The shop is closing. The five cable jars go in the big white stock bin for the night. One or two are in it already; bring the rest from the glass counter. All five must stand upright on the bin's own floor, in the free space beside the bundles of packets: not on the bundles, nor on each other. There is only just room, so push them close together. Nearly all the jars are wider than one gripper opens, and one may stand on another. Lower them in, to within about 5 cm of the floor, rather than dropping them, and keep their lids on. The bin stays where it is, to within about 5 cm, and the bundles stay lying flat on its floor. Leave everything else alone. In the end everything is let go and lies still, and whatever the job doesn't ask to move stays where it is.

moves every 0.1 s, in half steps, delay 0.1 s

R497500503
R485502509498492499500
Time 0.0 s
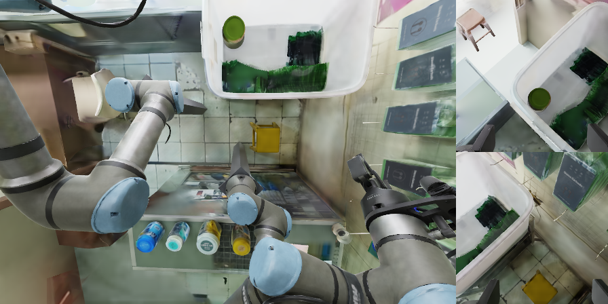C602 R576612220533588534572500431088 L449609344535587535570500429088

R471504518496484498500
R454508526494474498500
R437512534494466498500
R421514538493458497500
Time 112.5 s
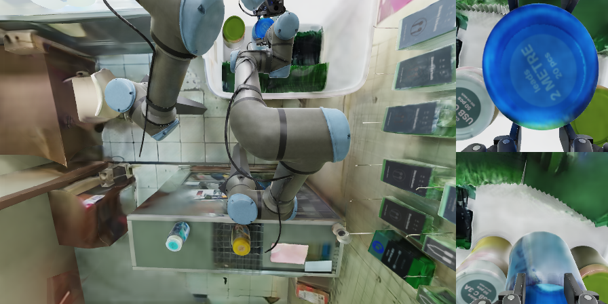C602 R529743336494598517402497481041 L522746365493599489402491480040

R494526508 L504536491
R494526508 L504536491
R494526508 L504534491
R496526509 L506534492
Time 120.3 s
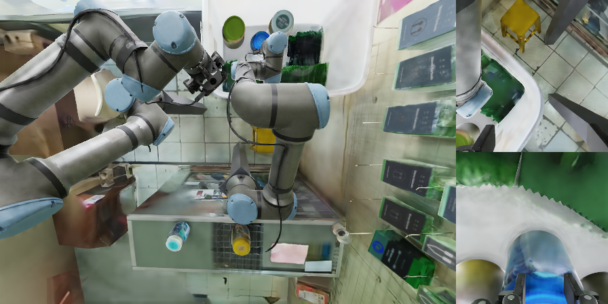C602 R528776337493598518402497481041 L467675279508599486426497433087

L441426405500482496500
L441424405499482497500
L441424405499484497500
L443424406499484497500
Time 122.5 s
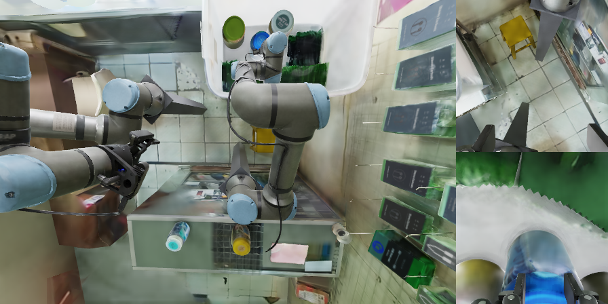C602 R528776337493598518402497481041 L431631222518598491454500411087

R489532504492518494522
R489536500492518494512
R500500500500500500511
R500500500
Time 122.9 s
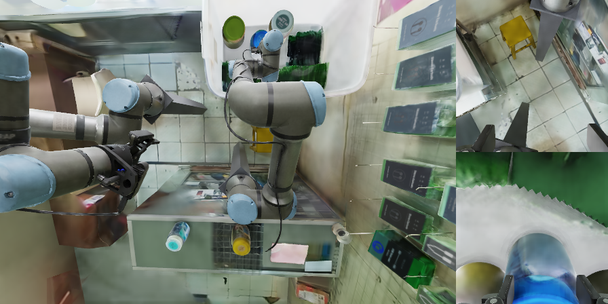C602 R527778339497599516401499489063 L431631222518598491454500411087

R508476492504492502500
R508488497
R505494498
hold
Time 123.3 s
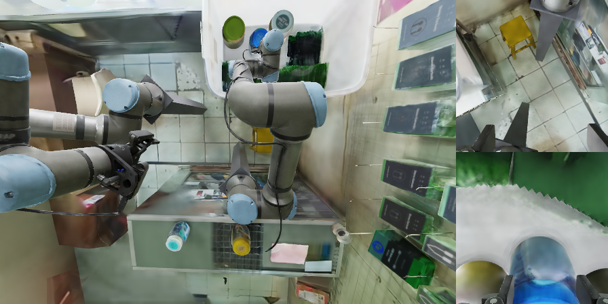C602 R527776338496598517401499487063 L431631222518598491454500411087

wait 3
R497512501498504499500
R493522506496508498500
R489530510494512498500
R489530515494512498500
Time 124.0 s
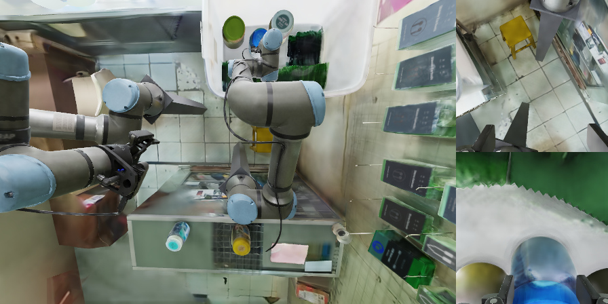C602 R527778339498599516401499490063 L431631222518598491454500411087

R488528517494510498500
R492518523496506498500
R495510526
R498504530
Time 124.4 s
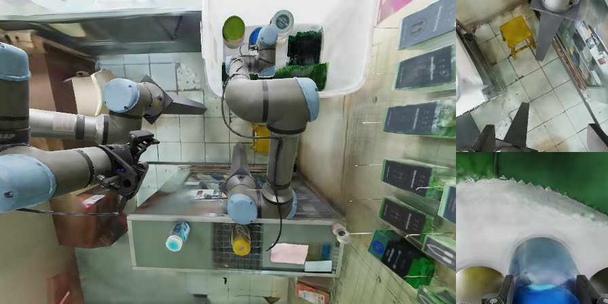C602 R525781343500599514400500495063 L431631222518598491454500411087

R498504530
R496504529
R497504527
R498504519
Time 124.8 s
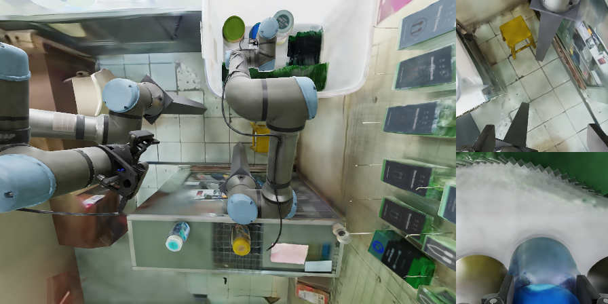C602 R525781349500599514400500495063 L431631222518598491454500411087

R497504516
R498506514
R498506519
R499504513
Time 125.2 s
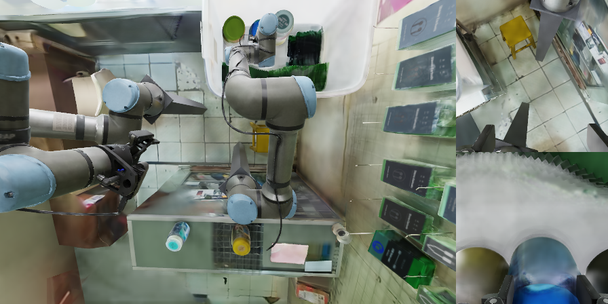C602 R525781352500599514400500495063 L431631222518598491454500411087

R498504510
R499504508
R499504513
R498504510
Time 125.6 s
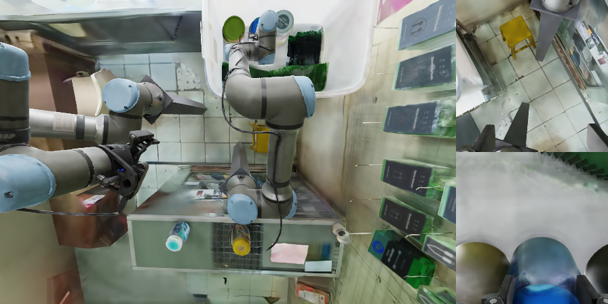C602 R524781355500599514400500495063 L431631222518598491454500411087

R498504510
R498504504
R498504506
R498506504
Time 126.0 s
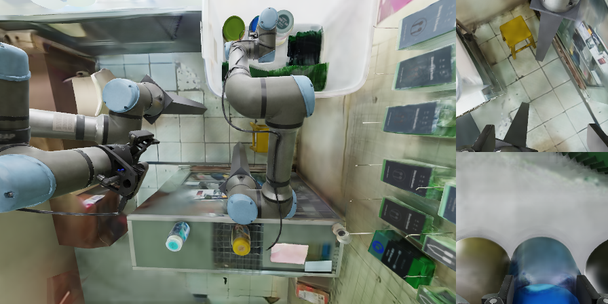C602 R524781357500599514400500495063 L431631222518598491454500411087

R499506506
R498504506
R498504504
R498504504
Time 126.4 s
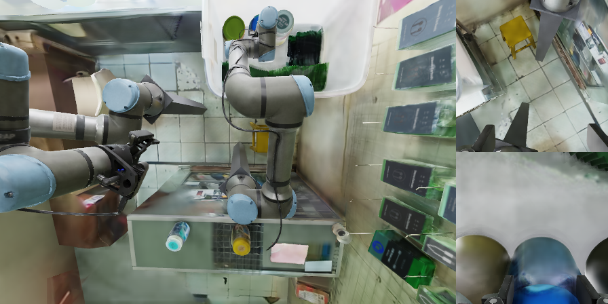C602 R524781358500599514400500495063 L431631222518598491454500411087

R498504504
R498504504
R498504504
R498504504
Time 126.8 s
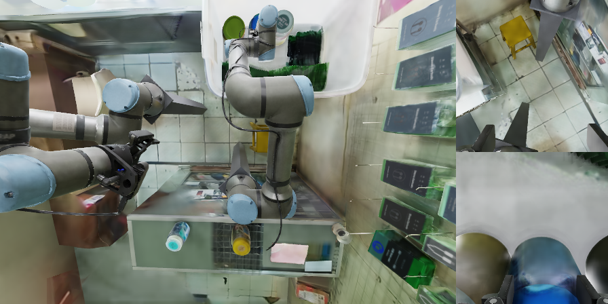C602 R524781359500599514400500495063 L431631222518598491454500411087

R498504504
R499506502
R498506504
R498504504
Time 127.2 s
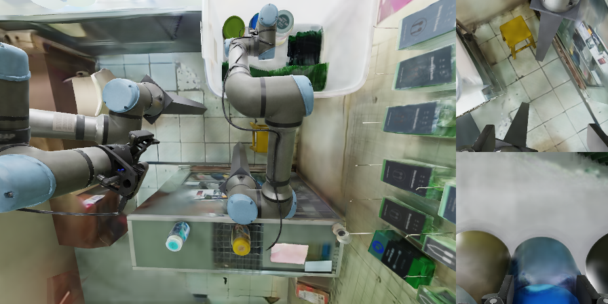C602 R524781360500599514400500495063 L431631222518598491454500411087

R498504504
R499504502
R499504502
R498504499
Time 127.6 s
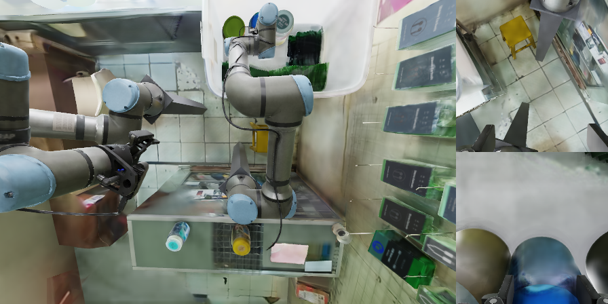C602 R524781361500599514400500495063 L431631222518598491454500411087

R499504497
R499506497
R499504497
hold
hold
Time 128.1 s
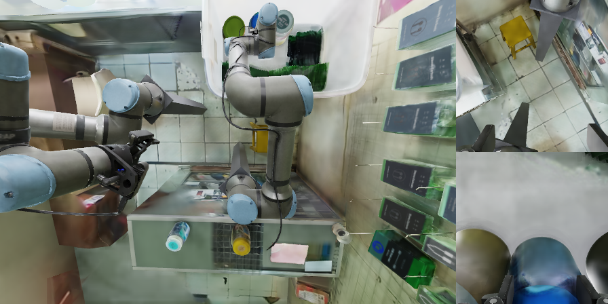C602 R524782361500599513400500495063 L431631222518598491454500411087

hold
R499488493
R499474487
R500430489500500500505
R500394496502500501505
R499366497500500500513
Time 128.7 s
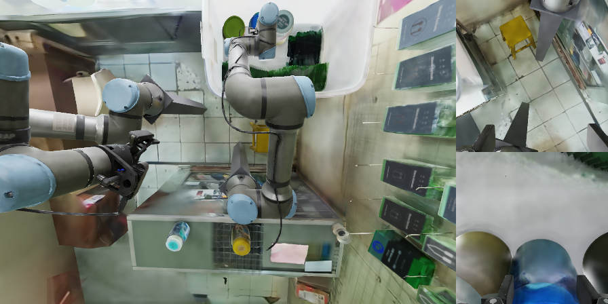C602 R524775359500599513400500495066 L431631222518598491454500411087

R497362497500498500508
R493362486500496500514
R487366475502494501507
R479374454502490501510
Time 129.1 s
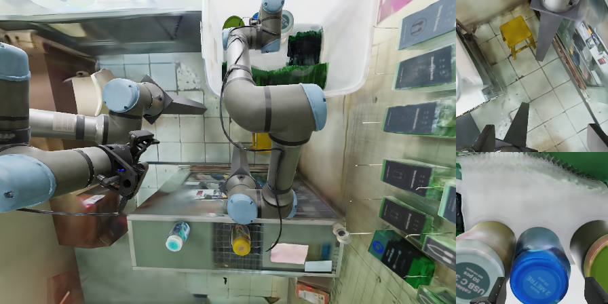C602 R523751357500599513400500494080 L431631222518598491454500411087

R473378442502488501500
R466392422502484501505
R463402414502484501500
R458414406502480501500
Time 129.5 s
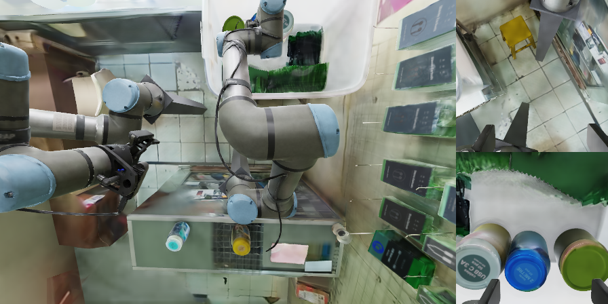C602 R518731345498599514401500486087 L431631222518598491454500411087

R455418402502480501500
R454420400502478501500
R455422398503480499500
R456422400503480499500
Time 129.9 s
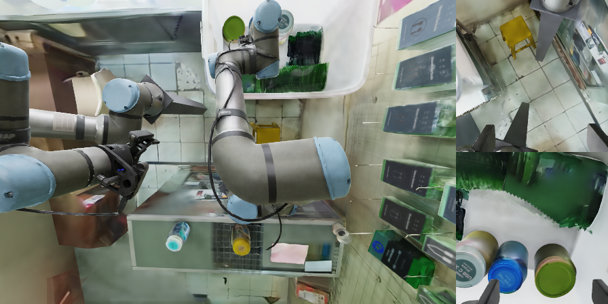C602 R510717327496599514404500474088 L431631222518598491454500411087

R455422398502480501500
R456422400502480501500
R455422398502480501500
R455424398502480501500
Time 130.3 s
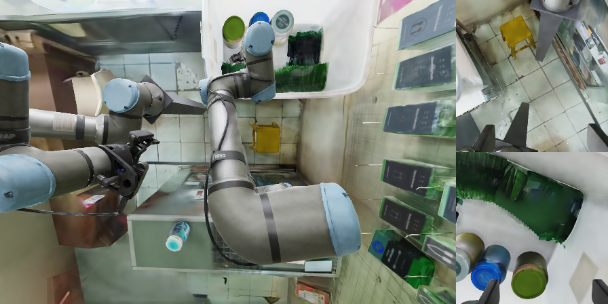C602 R502703308494599514408500462088 L431631222518598491454500411087

R456422396502478501500
R455424398502478501500
R455424398502478501500
R455424398502480501500
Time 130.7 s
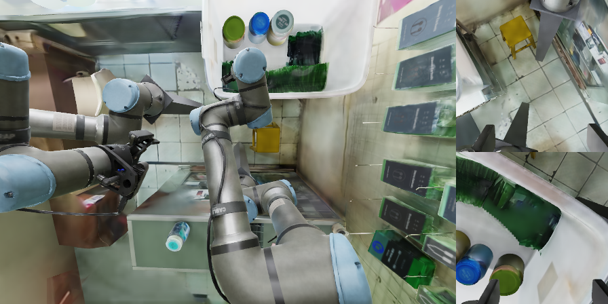C602 R494689289492599514414500450088 L431631222518598491454500411087

R456424396502480501500
R456424396502480501500
R458426397502480501500
R457424398501480503500
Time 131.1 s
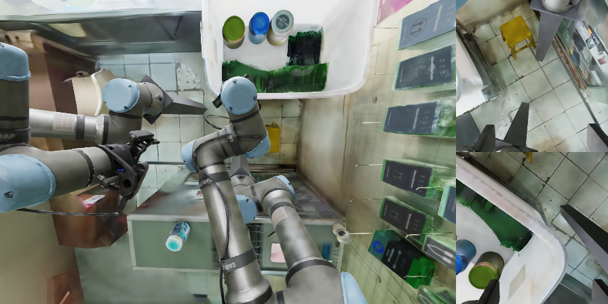C602 R486676270490599514421500439088 L431631222518598491454500411087

R457426398501480503500
R455426398501480503500
R456426396502480501500
R456424396502480501500
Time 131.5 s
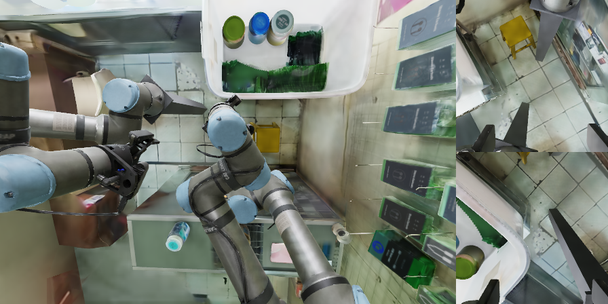C602 R478663252487598513429499429088 L431631222518598491454500411087

R458424397502480501500
R457424398502480501500
R457424398502480501500
R456426400502480501500
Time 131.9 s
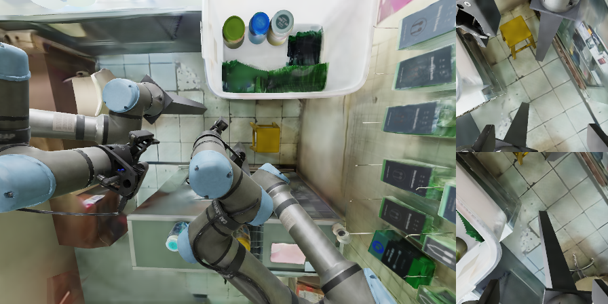C602 R470649233485598511439500421088 L431631222518598491454500411087

R458428401501480503500
R462432407501482503500
R464436412501482503500
R473452436502488501500
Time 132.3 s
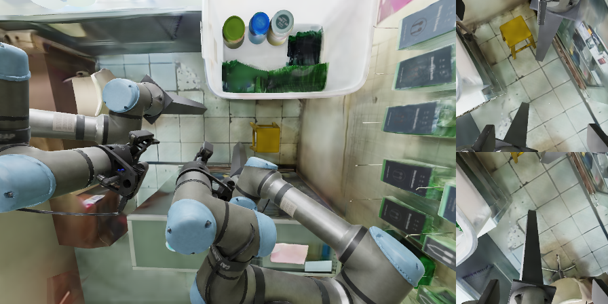C602 R462637215483598510449500414088 L431631222518598491454500411087

R481468457500492500500
R495486482
R499492493
hold
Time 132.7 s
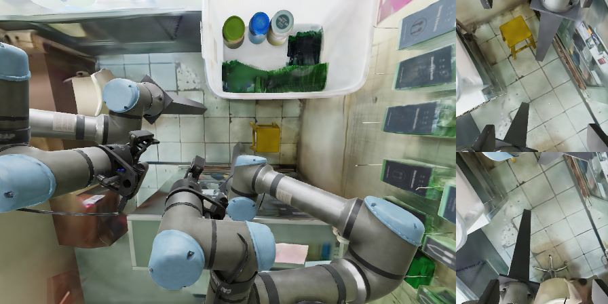C602 R459631208482598509453500412088 L431631222518598491454500411087

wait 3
R499498497
R491498492
R479496482498498499500
R466496472497496497500
R458494462495494496500
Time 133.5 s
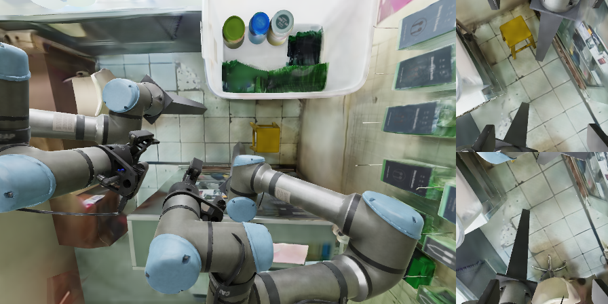C602 R457631206482598508454499411088 L431631222518598491454500411087

R448494449494494493500
R445490437495496491500
R440490422494496489500
R440490411496494489500
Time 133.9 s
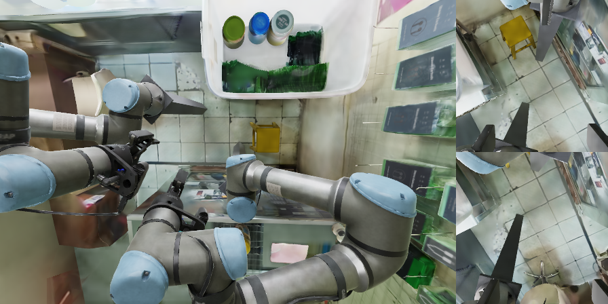C602 R447629196486599505457498410088 L431631222518598491454500411087

R442490398496492489500
R447490386500492489500
R456488374501494487500
R467488366505494489500
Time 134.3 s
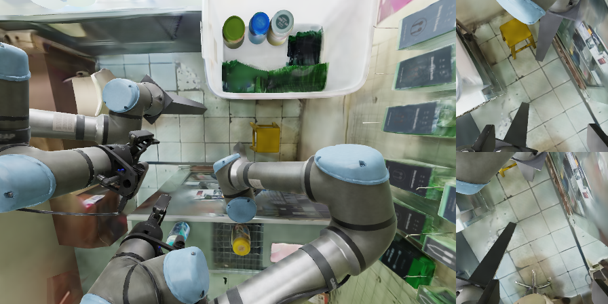C602 R437627177493600502461499408088 L431631222518598491454500411087

R479488358505494489500
R491488350508492491500
R506488350510492491500
R521490350511492494500
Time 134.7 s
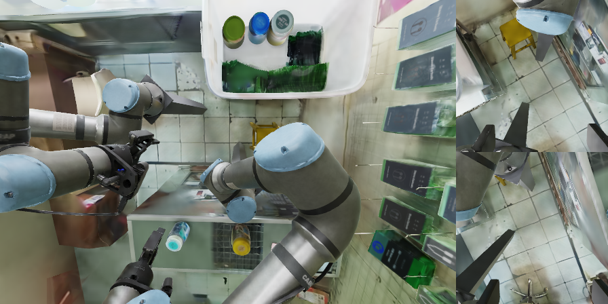C602 R434625151499600506465505407088 L431631222518598491454500411087

R537490355512492497500
R550492358514492497500
R563492364515492500500
R572492374514494504500
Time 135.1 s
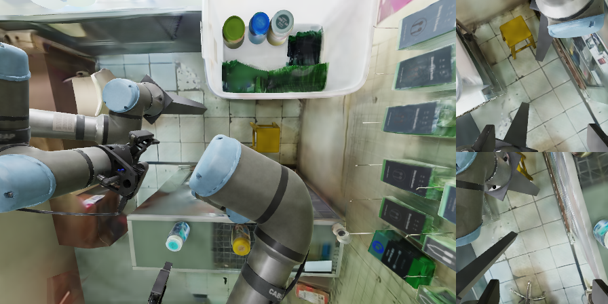C602 R441623124501599514470514406088 L431631222518598491454500411087

R580492386513494506500
R584494401512494507500
R585496415512492507500
R584496427509494508500
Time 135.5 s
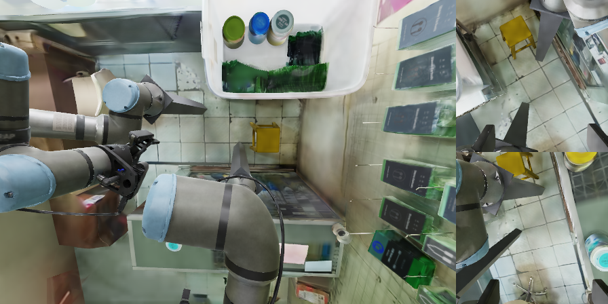C602 R455622104497597522473521406088 L431631222518598491454500411087

R576496439508494508500
R568496453506496507500
R557498464504496506500
R543498475504498506500
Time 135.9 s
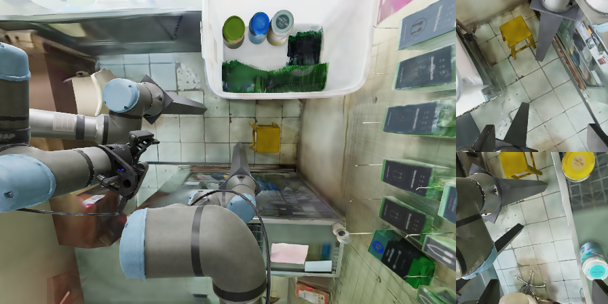C602 R469621094492596526475524406088 L431631222518598491454500411087

R526500485
R511500494
hold
hold
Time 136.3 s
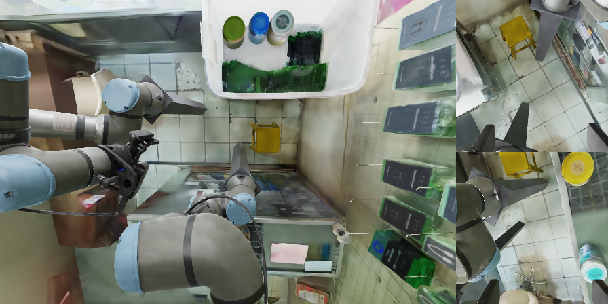C602 R473621091489596528475524406088 L431631222518598491454500411087

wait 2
R507514488501498503500
R525552456502494510500
R556610420505490519500
R588666397506486531500
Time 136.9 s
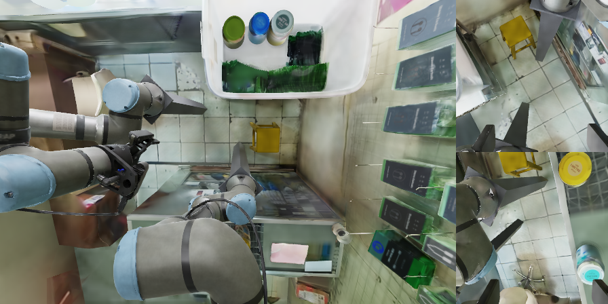C602 R476626086486595528476524406088 L431631222518598491454500411087

R617710400502484540500
R634736423498478545500
R637746455491476546500
R623736488485472544500
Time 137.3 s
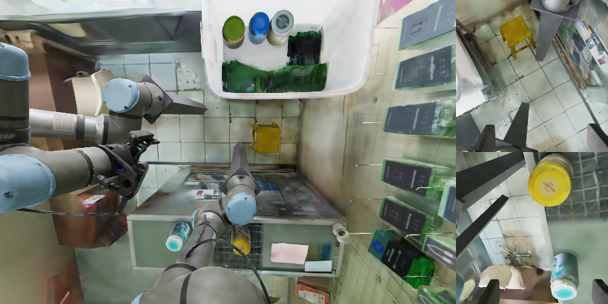C602 R498664070460588525481519404088 L431631222518598491454500411087

R600712515480474541500
R572674531479474534500
R545628532481480524500
R523576523487486514500
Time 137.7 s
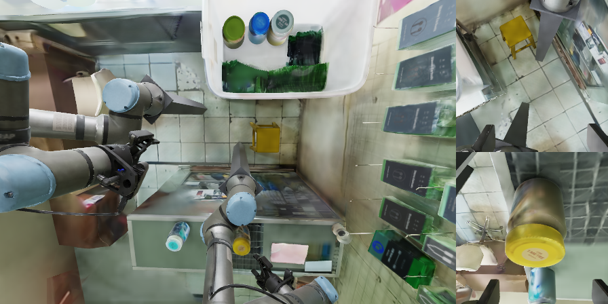C602 R515701072437577507495505400088 L431631222518598491454500411087

R509532510493494506500
R501508503
hold
hold
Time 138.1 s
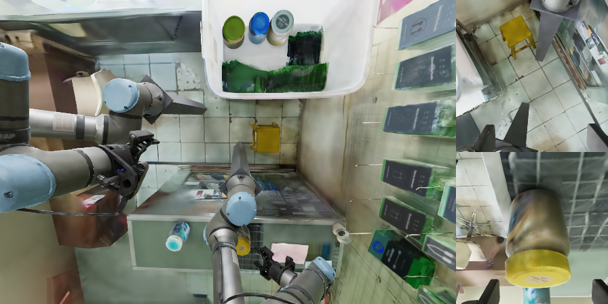C602 R517708074433574501499500400088 L431631222518598491454500411087

hold
R500510500
R502520501
R501530503502498501488
R501532503502498501488
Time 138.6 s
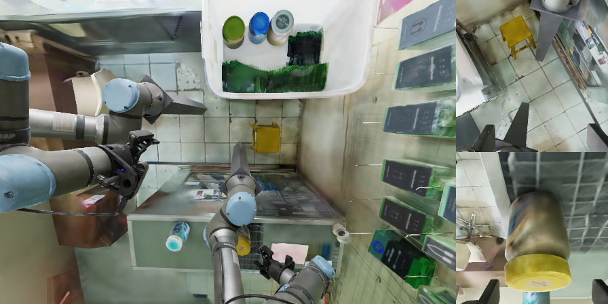C602 R517710074433575500499500400088 L431631222518598491454500411087

R503534503502498501489
R503532503
R502532505500500500489
R500534504500500500489
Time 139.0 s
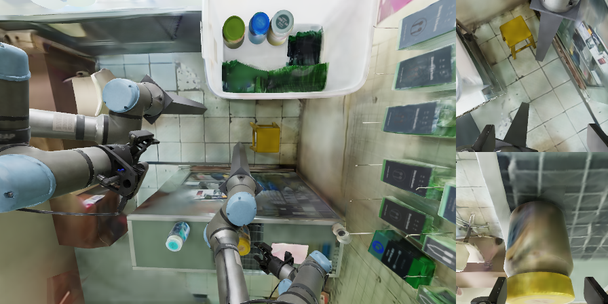C602 R518715075433575500500500400076 L431631222518598491454500411087

R503534503500498500490
R503534503
R503534503
R501534503499500502492
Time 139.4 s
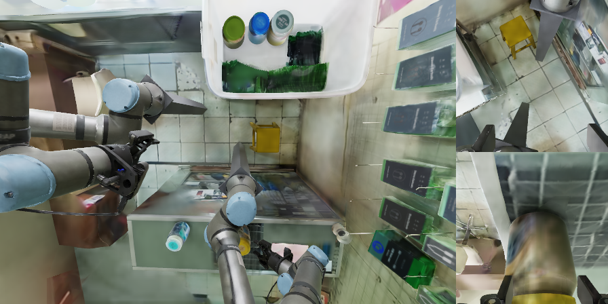C602 R519721075434575499501500400065 L431631222518598491454500411087

R501534503500500500492
R500534504502498501493
R500534504
R498534504
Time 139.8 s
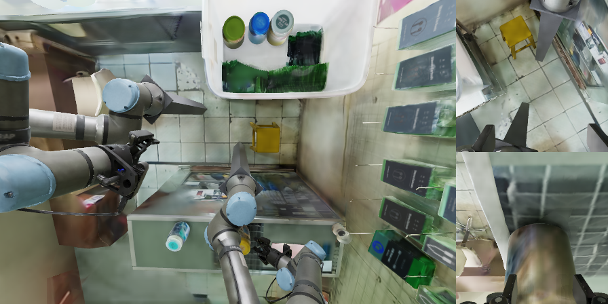C602 R519727075433575499501500400057 L431631222518598491454500411087

R497532503
R495532502
R493532501
R491534500
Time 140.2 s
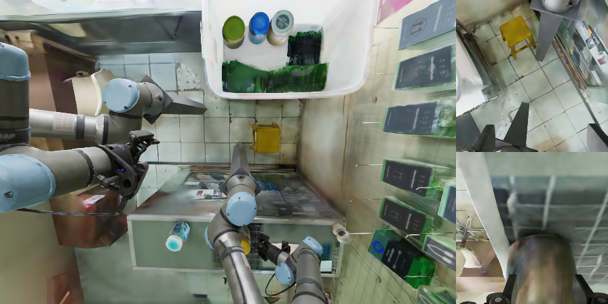C602 R519733076433575499502500400057 L431631222518598491454500411087

R488534502
R480526500
R474520500
R468510499
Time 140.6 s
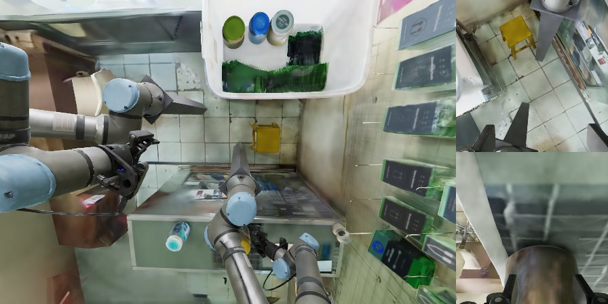C602 R516738076433575499502500400057 L431631222518598491454500411087

R467506501
R465500500
R468500499
R468500499
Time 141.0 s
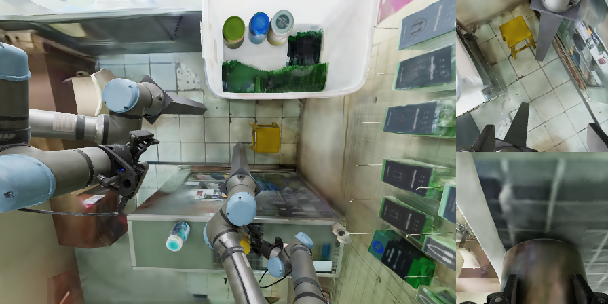C602 R510739076433574499502501400057 L431631222518598491454500411087

R468500499
R466498498
R468498499
R467500501
